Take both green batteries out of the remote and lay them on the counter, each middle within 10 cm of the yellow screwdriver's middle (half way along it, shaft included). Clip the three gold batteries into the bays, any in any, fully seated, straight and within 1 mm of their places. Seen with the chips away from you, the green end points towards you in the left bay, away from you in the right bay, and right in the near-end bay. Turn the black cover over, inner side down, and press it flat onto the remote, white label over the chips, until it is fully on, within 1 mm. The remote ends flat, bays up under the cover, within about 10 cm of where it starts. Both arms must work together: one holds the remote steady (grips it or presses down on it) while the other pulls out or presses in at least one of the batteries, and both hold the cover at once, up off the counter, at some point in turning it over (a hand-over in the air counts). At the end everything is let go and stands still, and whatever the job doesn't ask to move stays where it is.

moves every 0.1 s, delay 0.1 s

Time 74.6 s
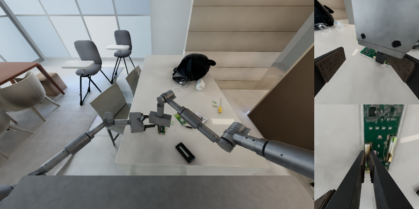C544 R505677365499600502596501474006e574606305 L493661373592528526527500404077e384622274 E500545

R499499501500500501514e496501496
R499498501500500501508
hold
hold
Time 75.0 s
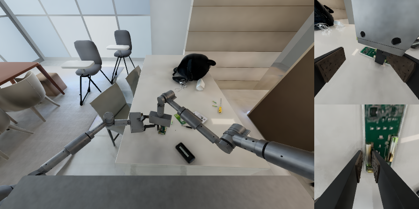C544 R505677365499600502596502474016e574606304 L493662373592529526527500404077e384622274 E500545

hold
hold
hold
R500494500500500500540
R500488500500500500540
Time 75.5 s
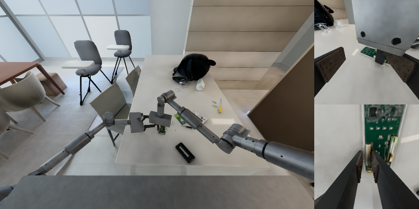C544 R505677365499600502596502474024e574606304 L493662373592529526527500404077e384622274 E500545

R499486500500500500540
R499486500500501500524
R498485501500500500511
R497491500
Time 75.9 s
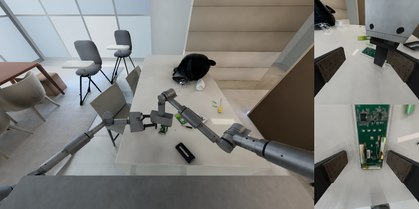C544 R509673365503600501596497472075e574606305 L492660374592528527528498404077e383622274 E500545

R496496500
R495498500 L500502499
R495498500 L500502499
R495498500 L500502499
R496498500 L501501499
R496498500 L501501498
R495498499 L500502498
R495498500 L501502499
R496498500
R496498500
R495498500 L500501499
R495498499 L500502499
R496498499 L501502498
R499497499 L501501498
R502495498
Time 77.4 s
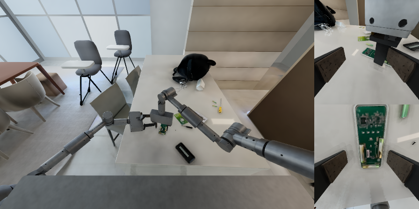C544 R509672365503600501596497472076e574606305 L493660374592528527528498404077e383622274 E500545

R504495498
R504496498
R505497498
R504498498
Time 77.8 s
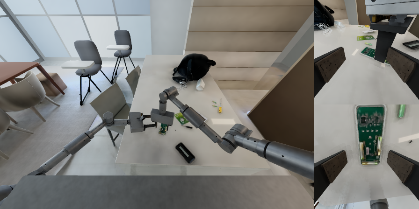C544 R509669364500600501596500474077e576607304 L493661373592528526527499404077e383622274 E500545

R505498499
R504498498
R504498498e499504494
R504499499e498504494
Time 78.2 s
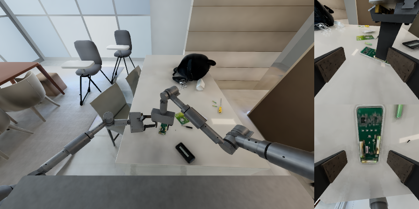C544 R510668364499600502597501474077e577608304 L493661373592528526527499404077e383622274 E500545

R504499499
R503499499
R504499499
R504498498
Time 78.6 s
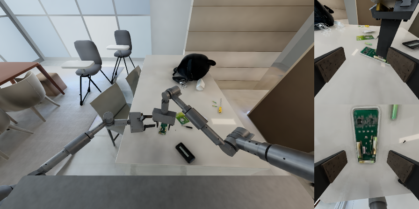C544 R512667363499600502597501474077e577609302 L493661373592528526527499404077e383622274 E500545

R504498499
R504499499
R504499499
R503499499
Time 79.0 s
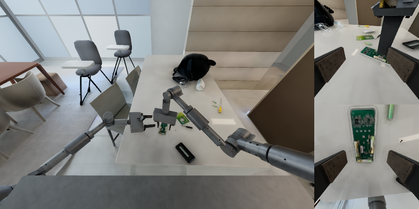C544 R513667363499600502597501474077e578610301 L493661373592528526527499404077e383622274 E500545

hold
hold
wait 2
R500499499499500501500e501501499
R498498494496499505500e504502498
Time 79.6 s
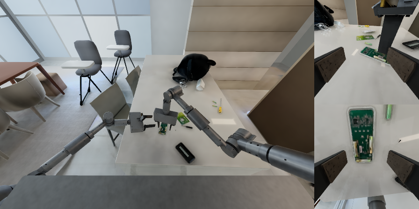C544 R514667363499600502597501474077e579610301 L493661373592528526527499404077e383622274 E500545

R497496489492498511500e508505496
R496491487489497516500e511507493
R497485487488496521500e513508491
R499477489489495526500e517509489
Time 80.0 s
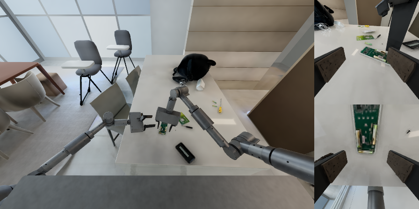C544 R512663358481597489596516478077e583612299 L493661373592528526527499404077e383622274 E500545

R504469493491496530500e520510487
R511461499494497532500e521510486
R520454505498498533500e522510485
R529449510503500534500e523510483
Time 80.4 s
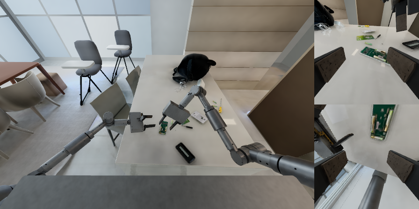C544 R514649356442578476582555481077e590616294 L493661373592528526527499404077e383622274 E500545

R539447513507502533500e524509482
R548447514511503531500e523508483
R553449513514504528500e522506483
R555454511515505523500e520505484
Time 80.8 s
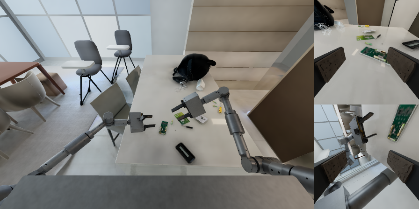C544 R528628360415549483551585489077e599619288 L493661373592528526527499404077e383622274 E500545

R553459507514506519500e517504486
R546467504513505515500e514503488
R535476501510504510500e511502491
R521486500506503506500e506501494
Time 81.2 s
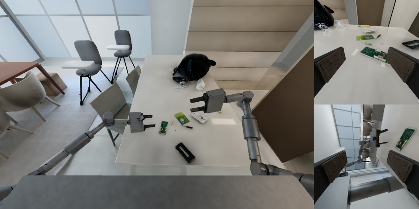C544 R550611364403524497524597506077e606621283 L493661373592528526527499404077e383622274 E500545

R508495500502501502500e502501497
R502499500
hold
hold
